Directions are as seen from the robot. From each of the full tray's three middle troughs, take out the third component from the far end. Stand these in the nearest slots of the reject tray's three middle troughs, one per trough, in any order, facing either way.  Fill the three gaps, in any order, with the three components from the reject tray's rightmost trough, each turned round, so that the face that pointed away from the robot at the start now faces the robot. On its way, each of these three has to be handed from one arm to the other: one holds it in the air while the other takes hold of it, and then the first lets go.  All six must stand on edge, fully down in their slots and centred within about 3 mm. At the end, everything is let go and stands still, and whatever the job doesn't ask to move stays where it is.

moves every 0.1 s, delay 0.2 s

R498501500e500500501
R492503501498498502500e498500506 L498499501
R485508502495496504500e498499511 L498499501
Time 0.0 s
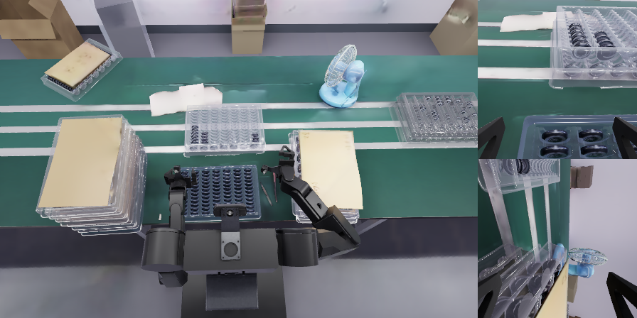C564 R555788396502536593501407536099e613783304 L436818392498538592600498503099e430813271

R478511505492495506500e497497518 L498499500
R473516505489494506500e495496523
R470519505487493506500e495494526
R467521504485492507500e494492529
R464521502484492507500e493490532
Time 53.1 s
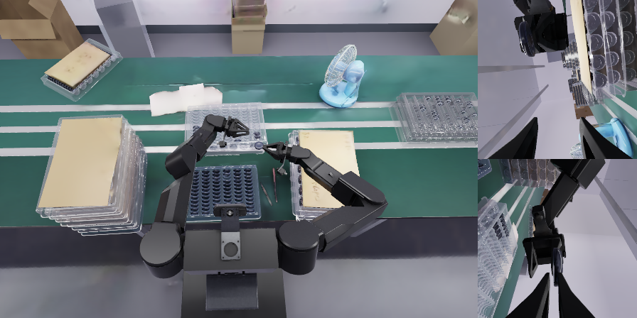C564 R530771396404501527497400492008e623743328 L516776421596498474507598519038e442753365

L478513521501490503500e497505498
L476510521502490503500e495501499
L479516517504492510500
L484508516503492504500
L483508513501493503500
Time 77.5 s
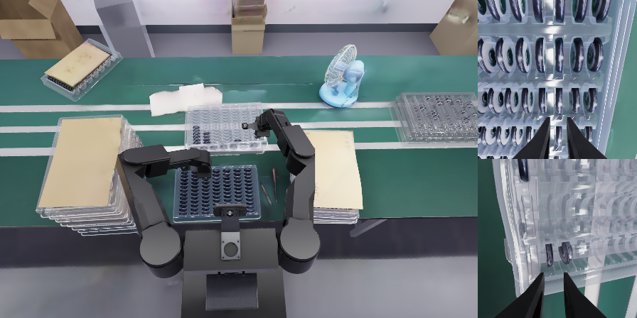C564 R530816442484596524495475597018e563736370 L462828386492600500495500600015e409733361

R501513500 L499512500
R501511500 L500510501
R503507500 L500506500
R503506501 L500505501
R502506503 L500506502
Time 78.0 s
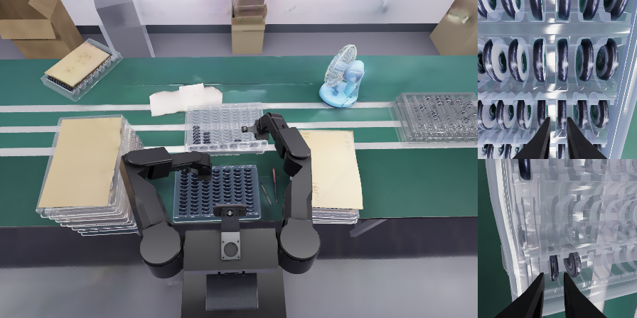C564 R529822441484596523494476597018e560738371 L462833385492600499495500600015e410736361

R501507503 L500507501
R500505501500501499495 L500505500500500499495
R503502500500501499495 L500501500500500499495
R503500500500501500493 L499499500500499500495
R501499501500500500495 L499499500500499500495
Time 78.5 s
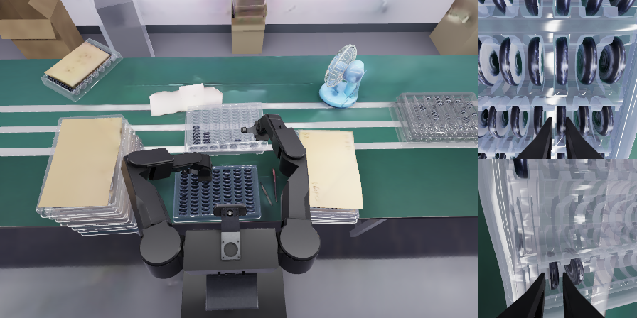C564 R529824442484596523494476597013e556739371 L463836386493600500495500600009e411738362

R500499500500500501495 L499499500500500500495
R503499501500501500495 L500499500500500500495
R501499500500500500495 L499499500500500500506
R499499500500500500506
R498497499 L500496500
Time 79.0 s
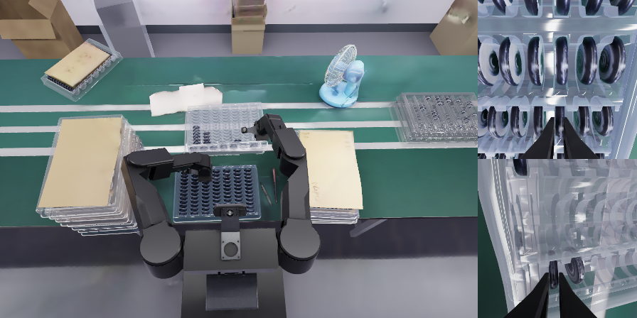C564 R529824442484596523495476597009e556739371 L463836386493600500495500600008e411738362

R496494499 L501494499
R493495499 L500495500
R495495500500499503500 L501497498
R496496500 L501497499
R496497500 L501497499
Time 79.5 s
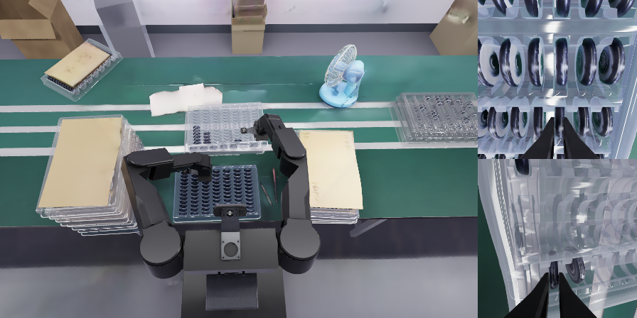C564 R530824442487596523493476597009e557739371 L462836386492600500495500600008e411738362

R496497500 L500497499
R496497500 L500497499
R497497500 L500497499
R498497500 L500498499
R498497500
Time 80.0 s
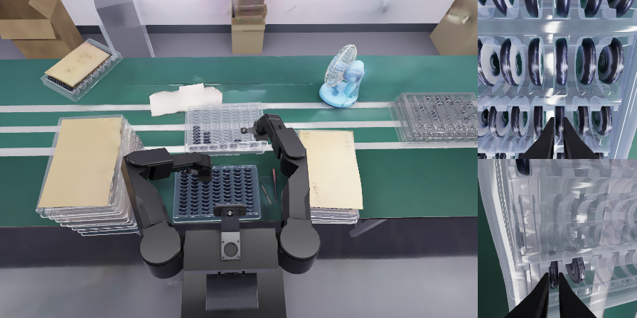C564 R529824442487596523493476597009e557739371 L462835386493600500495499600008e411738362

R498498501
R497498501
R498498501
R498498501
R499498501
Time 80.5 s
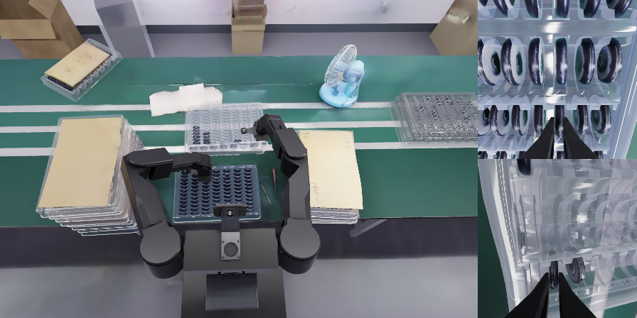C564 R529824441486596523493476597009e557739371 L462835386493600500495500600008e411737362

R499498501
hold
hold
hold
hold
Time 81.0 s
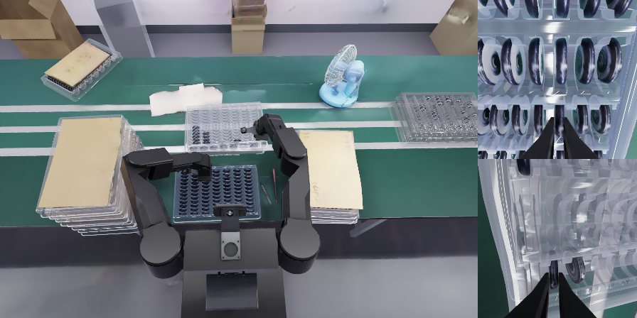C564 R529823442485596523493476597009e557739371 L462835386493600500495500600008e410737361

L501496500
L501491501
L501484501
L500479501
L503471507502500498500
L505465515504499496500
L510459531506499496500
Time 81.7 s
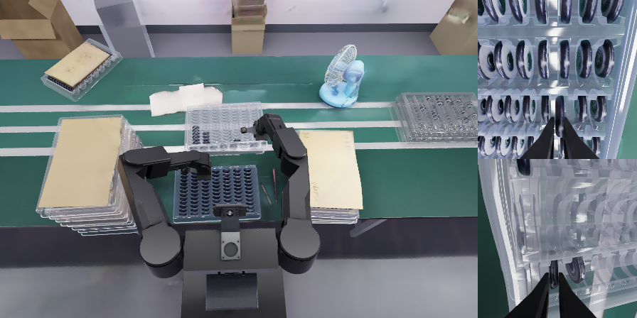C564 R529823442485596523493476597009e557739371 L462828384493600498495502600008e409732361

L511459541506499496500
L512468546506498497500
L512475547506497498500
L512480543505498498500
L508486531504498499500
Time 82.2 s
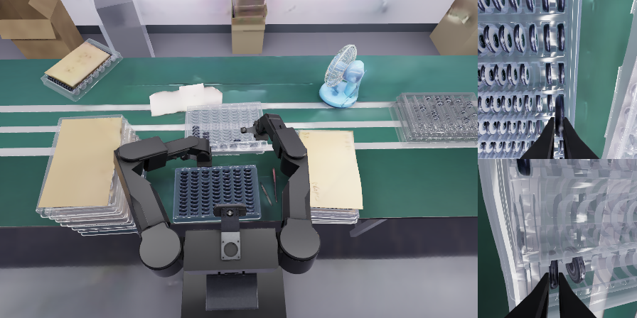C564 R529823442485596523493476597009e557739371 L466811397498600503496497600008e409724362

L507487534504496499500
L510487538504498498500
L513484546505497498500
L509486536505497499500
L508490536505496498500
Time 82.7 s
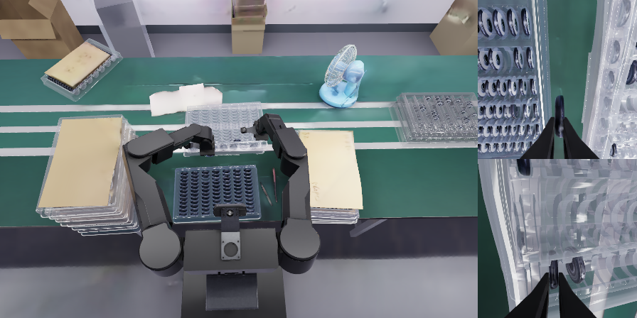C564 R529823442485596523493476597009e557739371 L470806410501600505496495600008e418722365

L509494539504498498500
L511495545505497498500
L507496533505496500500
L501505526505496500500
L501513522505498498500
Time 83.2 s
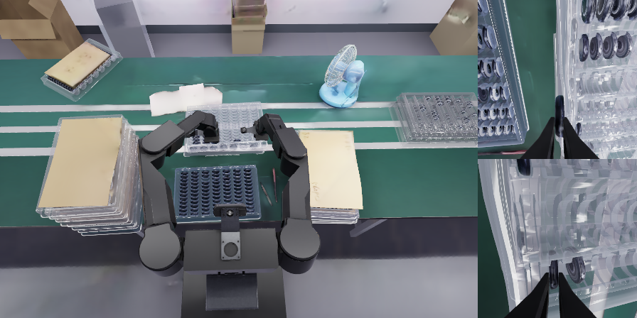C564 R529823442485596523493476597009e557739371 L475803425506599510494491599008e429722368

L501516520504497499500
L503511513
L501509510
L498510508
L498512505
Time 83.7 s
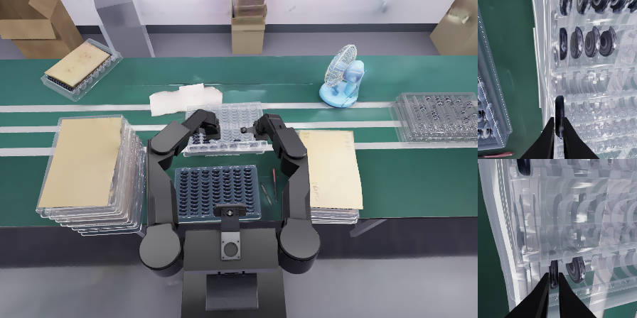C564 R529823442485596523493476597009e557739371 L476807431508599514493487599008e434725369

L499512504
L500509504
L499508505e513500501
L499509505e513500501
L498508505
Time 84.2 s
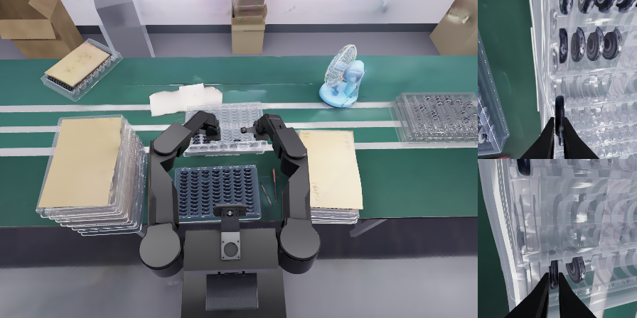C564 R529823442485596523493476597009e557739371 L476812430509599513493488599008e436727370

L499503507
L500500506
L500500506
L500501505
L500501505
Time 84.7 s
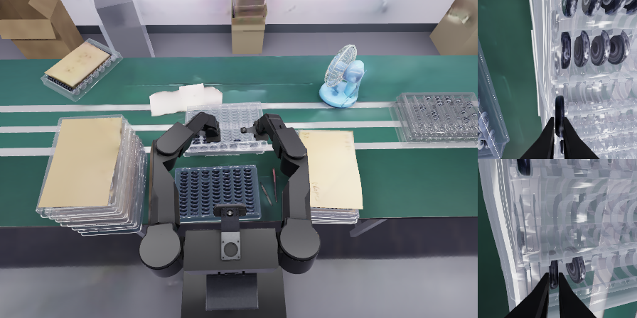C564 R529823442485596523493476597009e557739371 L476814430508599513493488599008e438727370

L500500505
L500501503
L499501502
L498501501
hold
hold
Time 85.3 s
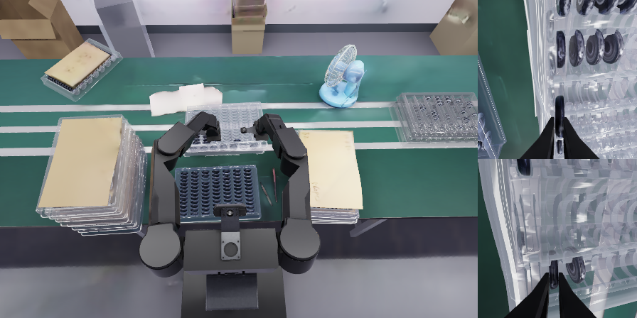C564 R529823442485596523493476597009e557739371 L476814432507599514492486599008e439728370

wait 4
L500505499
L499510499
L500513498
L500512499
L501508502
L501507502
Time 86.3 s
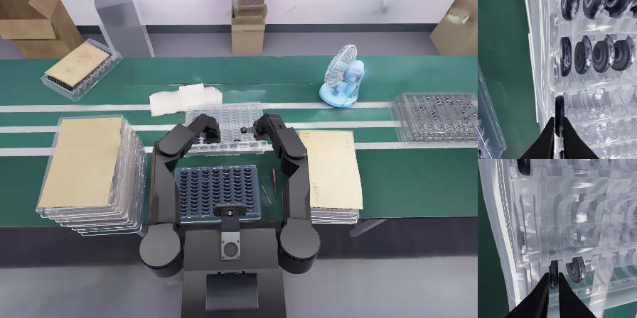C564 R529823441485596523493476597009e557739371 L475818431507599514493486599008e440730370

L501510503
L500513503
L500509502
L500506500
R500497502 L499505499
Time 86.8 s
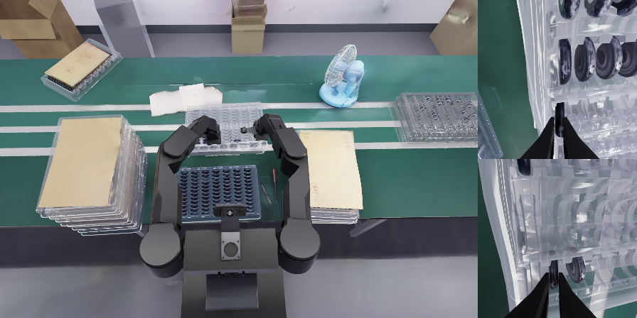C564 R529823441485596523493476597009e557738371 L476822432507599515493486599008e443732370

R500493503 L499505499
R502489504 L499505498
R504485505 L499505498
R500485502 L500504498
R498489497 L500504498
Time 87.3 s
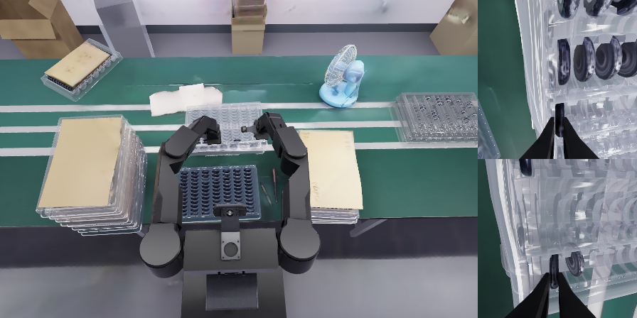C564 R529820443486596523493476597008e558737371 L476822432507599515492485599008e444733370

R499495495 L499504498
R501496496 L499503497
R499495497 L499504497
R498492497 L500503498
R500494497 L499503498
